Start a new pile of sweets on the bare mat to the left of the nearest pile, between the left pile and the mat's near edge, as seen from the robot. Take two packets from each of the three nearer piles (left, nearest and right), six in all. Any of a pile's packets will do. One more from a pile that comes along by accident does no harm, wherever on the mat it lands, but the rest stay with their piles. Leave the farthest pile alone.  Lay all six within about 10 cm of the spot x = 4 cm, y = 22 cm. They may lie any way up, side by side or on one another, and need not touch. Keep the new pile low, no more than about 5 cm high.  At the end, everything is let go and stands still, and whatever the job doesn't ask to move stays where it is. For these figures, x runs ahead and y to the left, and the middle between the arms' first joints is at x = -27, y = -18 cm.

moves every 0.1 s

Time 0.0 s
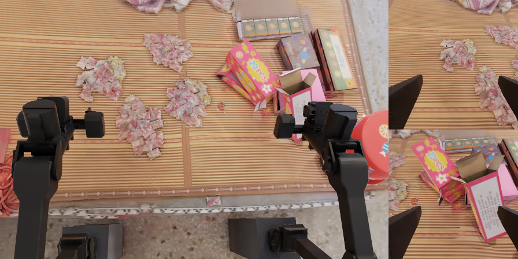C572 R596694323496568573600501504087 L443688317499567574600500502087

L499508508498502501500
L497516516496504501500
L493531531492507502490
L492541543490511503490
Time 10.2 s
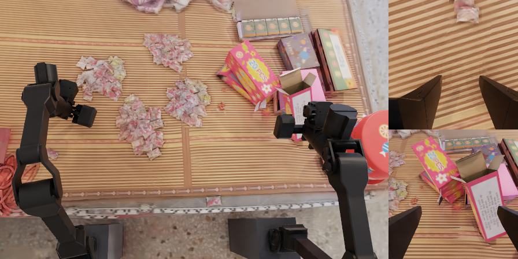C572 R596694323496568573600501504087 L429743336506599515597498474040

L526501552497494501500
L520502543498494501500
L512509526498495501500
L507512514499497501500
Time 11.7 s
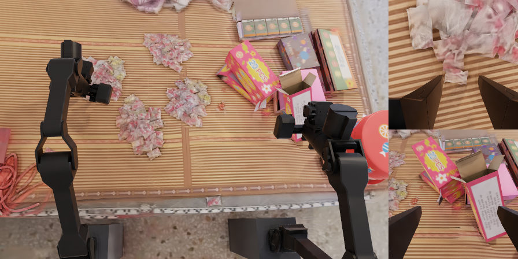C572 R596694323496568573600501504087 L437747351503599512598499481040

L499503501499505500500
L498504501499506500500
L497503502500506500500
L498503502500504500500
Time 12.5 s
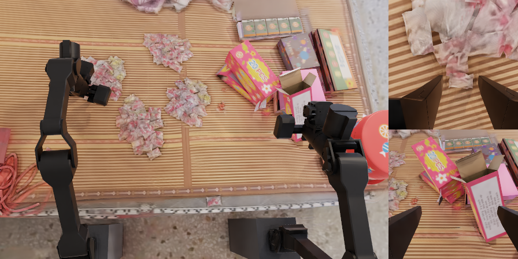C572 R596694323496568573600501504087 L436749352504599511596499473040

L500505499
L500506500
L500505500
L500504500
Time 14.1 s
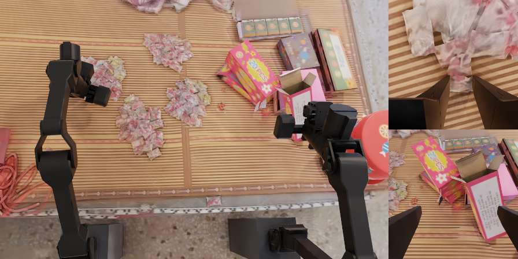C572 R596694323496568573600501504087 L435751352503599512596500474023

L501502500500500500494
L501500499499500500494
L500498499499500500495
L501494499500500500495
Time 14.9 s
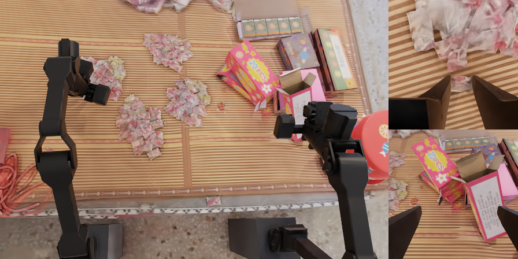C572 R596694323496568573600501504087 L435745351503599511596499474020

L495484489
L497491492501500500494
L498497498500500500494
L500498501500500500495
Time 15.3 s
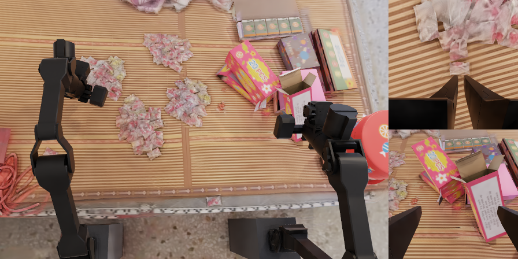C572 R596694323496568573600501504087 L434742349504599511596499474008

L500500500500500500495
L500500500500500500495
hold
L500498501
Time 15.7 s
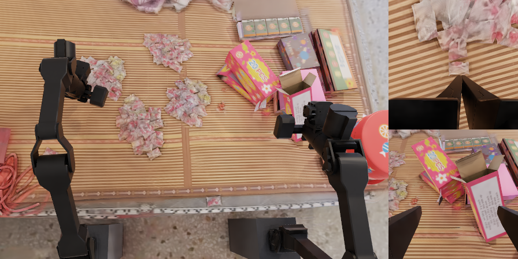C572 R596694323496568573600501504087 L435743348504599510596499474000

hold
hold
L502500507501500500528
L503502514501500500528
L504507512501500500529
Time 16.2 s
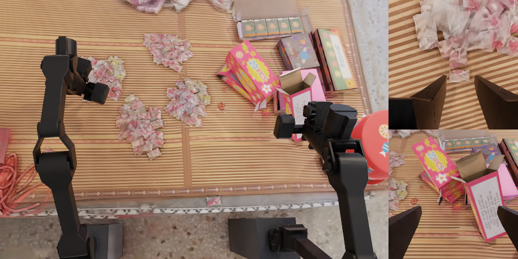C572 R596694323496568573600501504087 L435743352504599511596499473033

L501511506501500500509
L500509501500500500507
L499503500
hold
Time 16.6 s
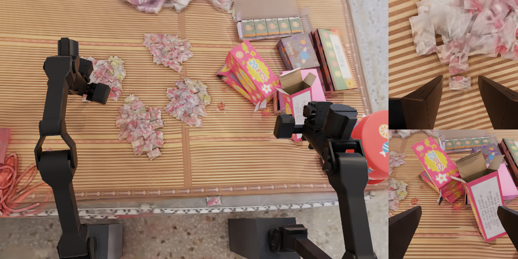C572 R596694323496568573600501504087 L435746352504599512596499473040

hold
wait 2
L500501498498499500500
L499502497497498501500
L499503497496497501500
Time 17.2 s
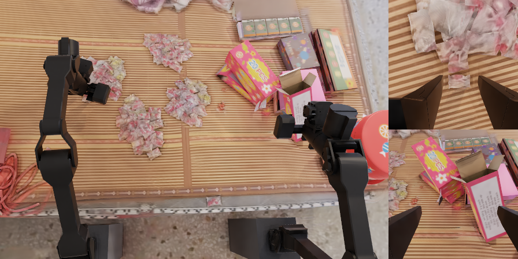C572 R596694323496568573600501504087 L435746352503600509597499475040

L499503497496497501500
L499504497496496501500
L499504497496496501500
L499505498498498501500
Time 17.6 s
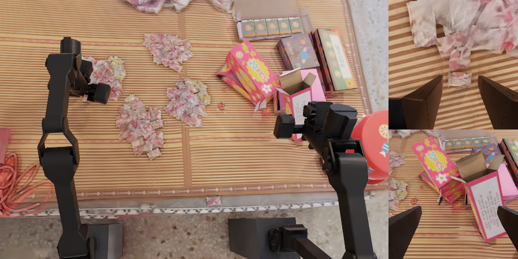C572 R596694323496568573600501504087 L435748351502600504598499479040

L500504499
L500505500
L500502500
L500502500
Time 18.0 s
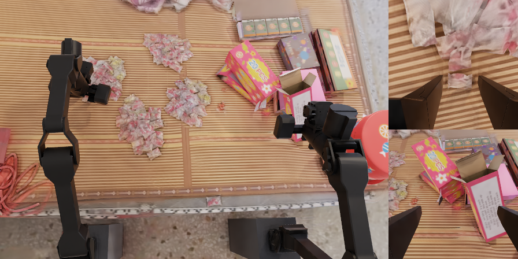C572 R596694323496568573600501504087 L435749351501600504598499480040

L499504500
L500505500
L500503500
L500504499
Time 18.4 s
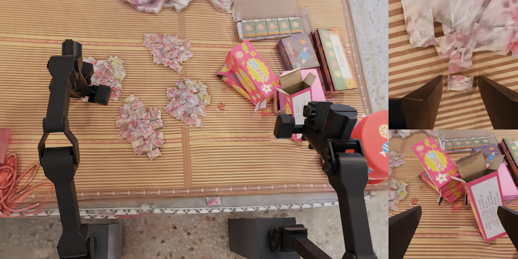C572 R596694323496568573600501504087 L435750351501600504598500480040

L500504498
L500504498
L500504498
L500500500
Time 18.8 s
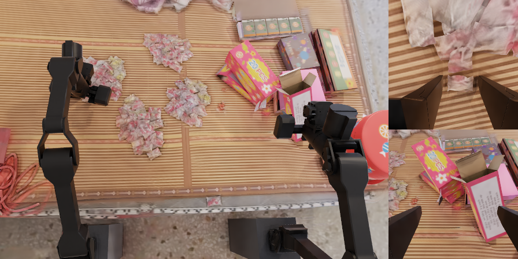C572 R596694323496568573600501504087 L435751350501600505598500479040

hold
hold
hold
hold
L500501499501500500495
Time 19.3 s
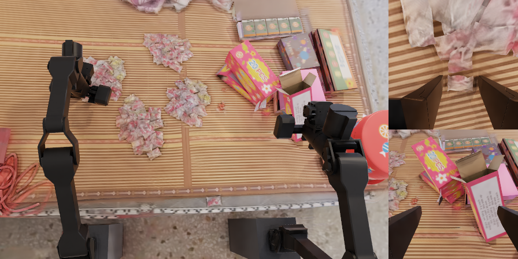C572 R596694323496568573600501504087 L435751351501600504598500479039

L500502499501500500495
L500502499500500500494
L501502500499500500494
L500501499500500500494
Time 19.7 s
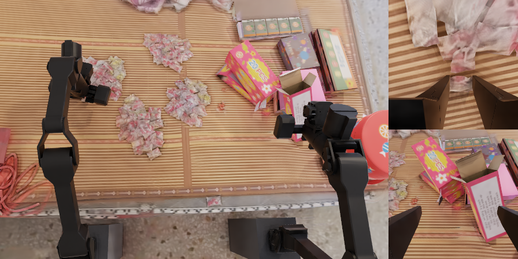C572 R596694323496568573600501504087 L434751351500600505598501480024

L500500500
L500500500
L498501499
hold
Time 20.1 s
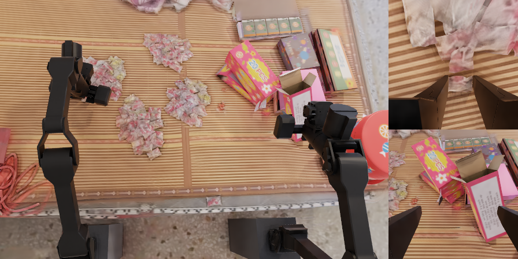C572 R596694323496568573600501504087 L435751351501600505598500479027

hold
hold
L500500499499500501495
L500500499499500501495
L499501499500499500494
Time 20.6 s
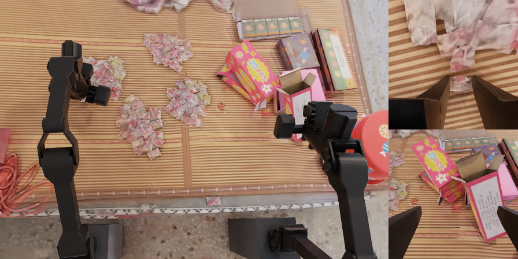C572 R596694323496568573600501504087 L434751350500600504598501479024

L500500500500500500494
L500499500500500500495
L500497500500500500494
L500492500500500500495
